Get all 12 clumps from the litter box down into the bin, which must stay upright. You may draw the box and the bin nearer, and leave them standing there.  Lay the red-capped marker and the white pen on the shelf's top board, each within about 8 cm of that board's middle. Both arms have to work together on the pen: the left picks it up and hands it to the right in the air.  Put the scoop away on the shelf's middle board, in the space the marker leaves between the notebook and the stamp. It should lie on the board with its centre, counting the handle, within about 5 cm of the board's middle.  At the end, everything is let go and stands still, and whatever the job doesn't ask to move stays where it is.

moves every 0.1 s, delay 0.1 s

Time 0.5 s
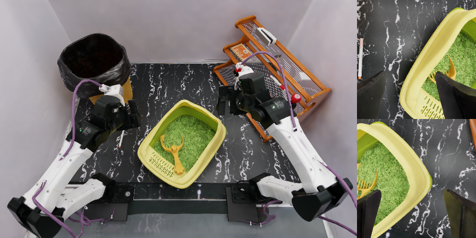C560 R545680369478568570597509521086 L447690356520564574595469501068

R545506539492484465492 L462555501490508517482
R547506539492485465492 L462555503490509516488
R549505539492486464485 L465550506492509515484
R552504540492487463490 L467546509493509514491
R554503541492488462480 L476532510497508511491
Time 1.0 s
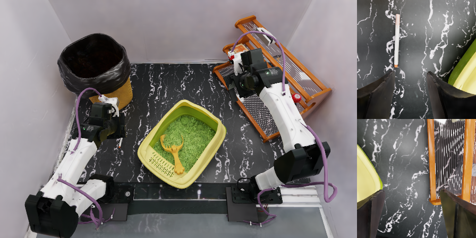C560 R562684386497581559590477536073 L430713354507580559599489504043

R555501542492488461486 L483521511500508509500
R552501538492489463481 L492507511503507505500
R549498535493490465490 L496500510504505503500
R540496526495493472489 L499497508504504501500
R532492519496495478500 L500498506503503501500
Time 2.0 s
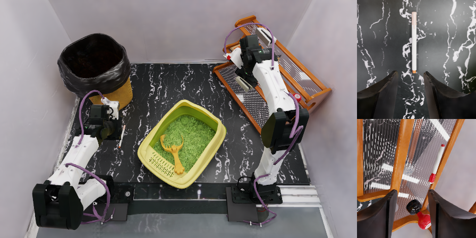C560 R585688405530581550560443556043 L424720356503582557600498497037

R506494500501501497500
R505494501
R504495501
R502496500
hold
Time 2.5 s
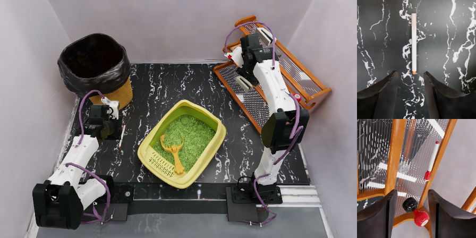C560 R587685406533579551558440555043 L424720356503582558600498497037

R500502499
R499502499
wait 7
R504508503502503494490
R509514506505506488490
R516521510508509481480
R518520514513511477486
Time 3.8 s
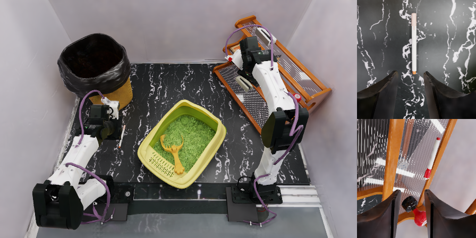C560 R590690405540578548556438555031 L424720356503582558600498497037

R519514520518512475479
R521511523520513474488
R529508527520513477484
R535507529518513481492
R538501529515510490500
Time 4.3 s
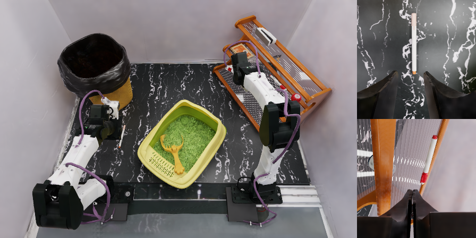C560 R598698408563561549543421543003 L424720356503582558600498497037

R541495528513507496500
R541491526511505501500
R537489528511503503500
R526490529510500505500
R518494527508498505500
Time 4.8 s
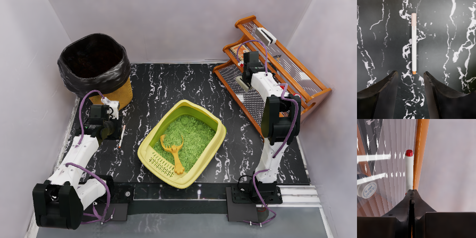C560 R615700415572551547541414530000 L424720356503582558600498497037

R508496520506497504500
R501496516505497503500
R498495512505497502500
R498494511505498502500
R498494511505498501500
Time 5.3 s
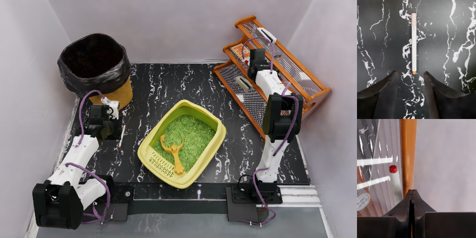C560 R619701419570553548544415529000 L424720356503582558600498497037

R498494510505498501500
R498498509503499503500
R498503506501499505500
R499508503498500507500
R499514498495500509500
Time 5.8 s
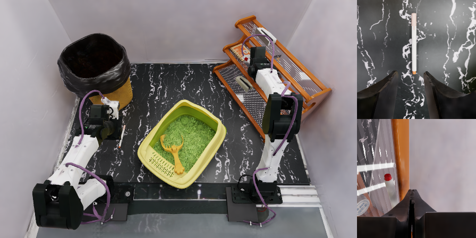C560 R618699422568552552545415527000 L424720356503582558600498497037

R500516495494501509500
R499517493493501509500
R499514493494501507500
R499511493496502505500
R499508493497502503500
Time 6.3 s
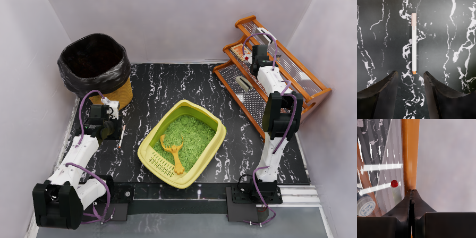C560 R618702423563559550551420530000 L424720356503582558600498497037

R500506493497502502500
R496507492498502502500
R492508491498501502500
R489507490498501502500
R487507488497501503500
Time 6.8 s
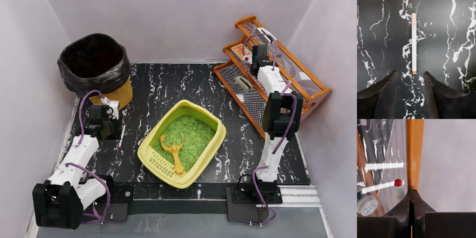C560 R617703422563560549553421530000 L424720356503582558600498497037

R483508485497501503500
R480508483496501504500
R477508481495500504500
R477506479494500505500
R477506478494500505500
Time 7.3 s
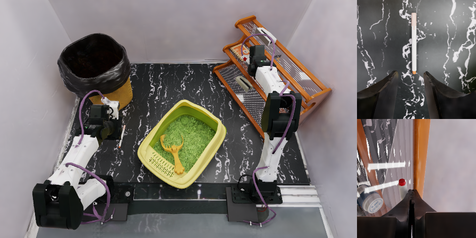C560 R614704421563561549554421529000 L424720356503582557600498497037

R477506477494500505500
R477506477495500505500
R477506477495499505500
R478506477495499505500
R479505477494500505500
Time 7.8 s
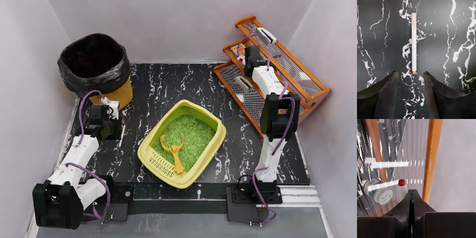C560 R609704419561563548556423531000 L424720356503582557600498497037

R483505480495500505500
R487505482495500504500
R490495484496500502500
R492486485497500500500
R482477476496496504518
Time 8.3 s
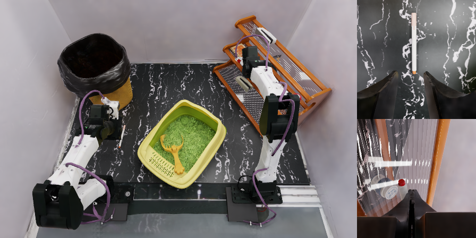C560 R606704417560565547558425532000 L424720356503582557600498497037

R473469469495492507518
R464463462495489511534
R459464458494487513520
R465472462495489511521
R473481467495491509509
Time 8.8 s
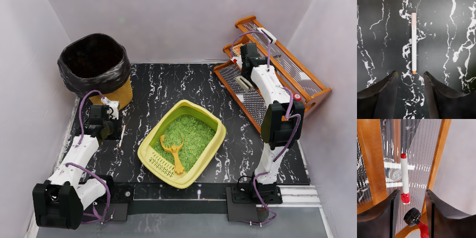C560 R597696409549572549560432541036 L424720356503582557600498497037

R483491476495495506506
R490497483496497504500
R494498487497499502500
R495496489
R496495490
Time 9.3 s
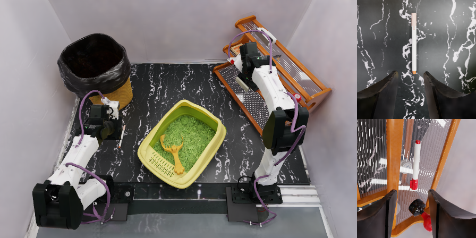C560 R592693404542577549561437547044 L424720356503582557600498497037

R496495491
R496495492
R497495494
R499497495
R500501497
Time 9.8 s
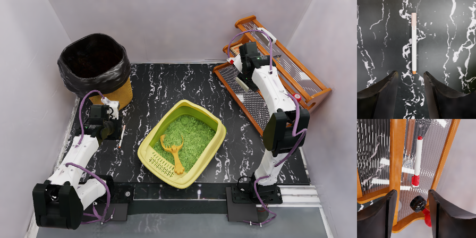C560 R591691402541577549562437547044 L424720356503582557600498497037

R501504499
R501505499
R500504500
R501503501
R501502501
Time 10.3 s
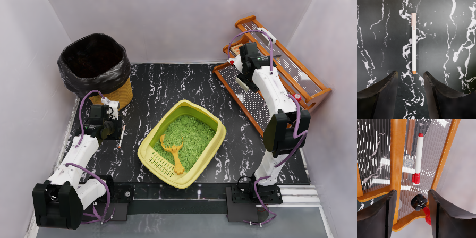C560 R591692402541577549562437547044 L424720356503582557600498497037

R500502501
R500502501
R500502501
R500502501
R498503501493498497500 L501511498
R496505500487497494500 L502523496
R493506500482496492500 L502536494
R493506499479495490500 L503539497
R498504495482496490500 L503528504505500499500
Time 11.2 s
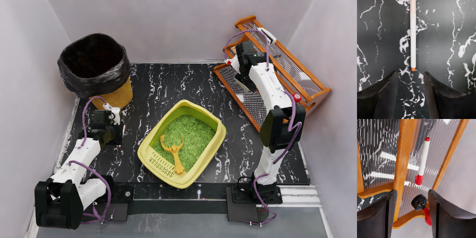C560 R588694402541581542560441554044 L424729352503585553600498497037

R502502494480495489494 L504521510506501499500
R504502494478494488494 L503515514508500499500
R514506503481494493495 L503513514507500499500
R525514507484493498500 L502511512506500499500
R534517509488494504500 L502503513506501499500
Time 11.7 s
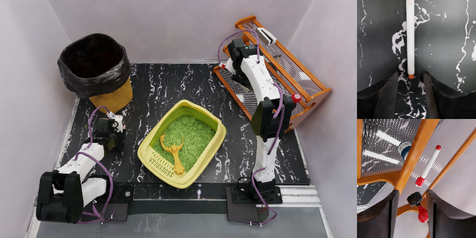C560 R587696403545584529553449567038 L424740350503585552600498497037

R500500500500500500500 L500500500500500500500
R500500500500500500500 L500500500
R489498500 L499500497
R496499500 L499500497
R505498499 L499500497
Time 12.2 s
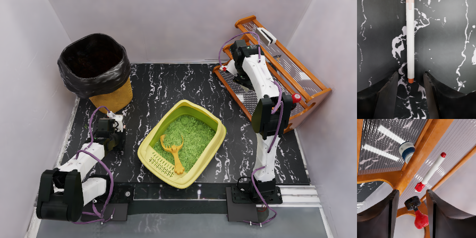C560 R589700403543587524551454573038 L424741351503584554600498497037

R506498500 L499500497
R506497500 L500500497
R506497500 L500500497
R506497500 L500500497
R504497500 L499500497
R502497500 L499500497
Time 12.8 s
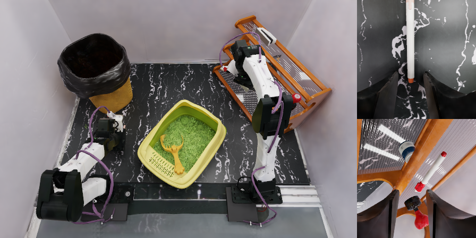C560 R590700403544587524551455573038 L424741351503584554600498497037

R500497500 L500500498
R500497500
R500497500
R500498500
R500498500
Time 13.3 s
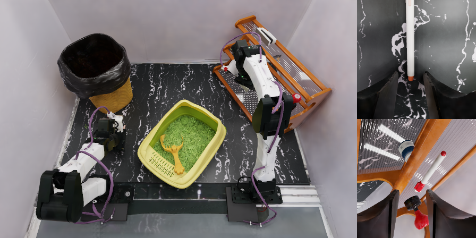C560 R590700403544587523552455573038 L424741351503585553600498497037

R500498500
R500498500
R500498500 L500500503501500500500
R500498500 L501500503
L500499503
L500500503
L500500503
L501500503
L501500503
L500499503
L500499503
L500499503
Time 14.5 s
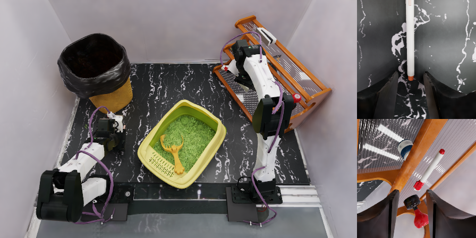C560 R590699403544587524552454572038 L424741351503585552600498497037

L500499503
L500500503
L500499503
L500500503
L500499502
L500500502
L499500502
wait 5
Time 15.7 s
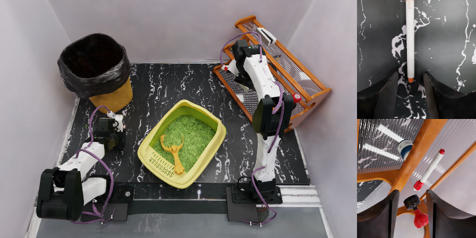C560 R590699403544587524551454572038 L424741351503585553600498497037

hold
hold
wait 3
R507503503499499502500 L501497501502500500500
R513507507498498504500 L501494503504501500500
R519509510497497506500 L501494505505501500500
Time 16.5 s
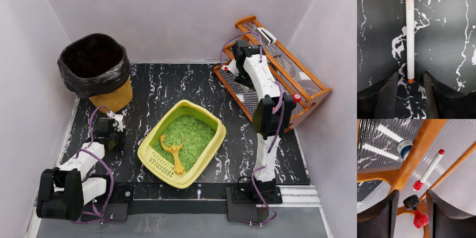C560 R591699403544587524551454573038 L424741352503584554600498497037

R521511512497496507500 L500494507505500500500
R519515515496495512500 L500497507504500500500
R515520519495495517500 L500499506
R508523518493495520500 L500501504
R503527511489496520500 L500503503
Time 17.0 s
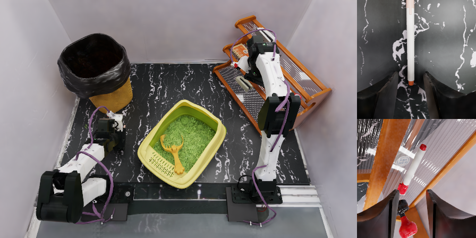C560 R599700407535590524554459574038 L424740353504582557600498497037

R504523505490497514500 L500502503
R502517499492498510500 L500501503
R494515495493498507500 L499501502
R490513496494497506500
R491512498495498505485
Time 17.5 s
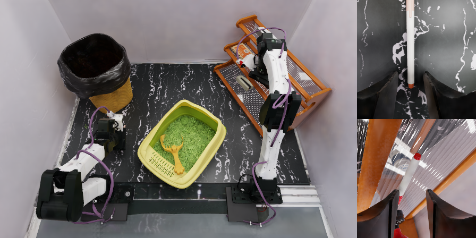C560 R603703409525595520557469576038 L424741353504582558600497497037

R492512498495498504485
R493511499496499504489
R495510500497499502500
R496507500
R498502501
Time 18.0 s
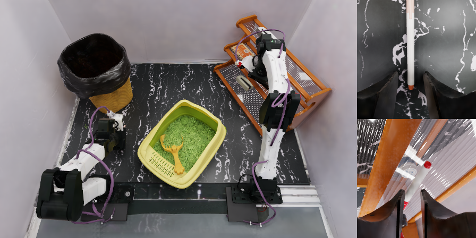C560 R601706408521596517557474578023 L424741354504581558600497497037

R499502500 L500501498499501500484
R500504500 L500501498499501500484
R501504500 L500501498499501500480
R501504500 L500501498499500500490
R501504501 L500501498499500500494
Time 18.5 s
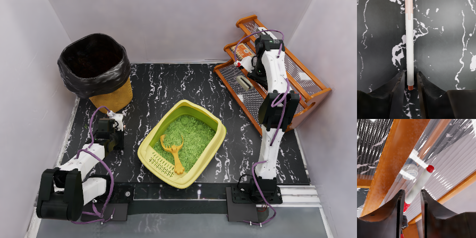C560 R600707408521596516557475578023 L424741354504581558600497496016

R501504501 L500501498
R501503501 L500501498
R501503501 L500501498
R501503501 L499501498
R501503501 L499501498
R501503501500500501477 L500501498499500500488
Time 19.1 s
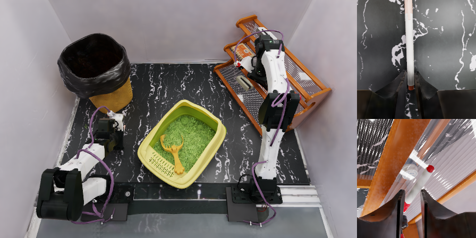C560 R600707408521596517556474578022 L424741354505581558600497496012

R501503501500500501477 L500501498499500500488
R500503501500500501487 L499501498499500500493
R501502500500501501492 L499500498499500500493
R501502500500501501492 L499500498499500500493
R501502500500501501492
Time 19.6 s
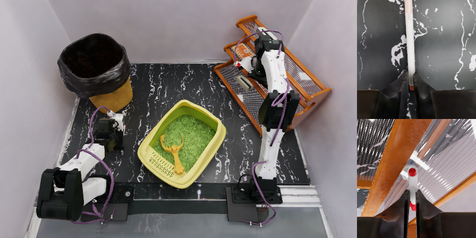C560 R600707408521596517556474578009 L425741354505581558600497496008

L499501498
hold
R497496499501500498492 L500492498
R493491498502500496492 L500483498
R493488497503500495492 L500477499
R492485496503500494492 L501471504
R492485496503501496492 L501473511505500500493
R493485496503501498492 L501477514507500500493
